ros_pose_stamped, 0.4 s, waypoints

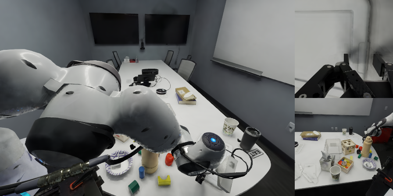R 611 -413 21, 29 3 -96, -95 -10 -29, 47. Camera 158 -478 657, 61 64 -46, 72 -69 0
pose: {position: {x: 0.6108, y: -0.4128, z: 0.0215}, orientation: {x: -0.735, y: 0.662, z: -0.099, w: 0.110}}
gripper: {position: 0.0466}

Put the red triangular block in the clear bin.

pose: {position: {x: 0.6123, y: -0.4032, z: 0.0469}, orientation: {x: -0.715, y: 0.685, z: -0.089, w: 0.107}}
gripper: {position: 0.0457}
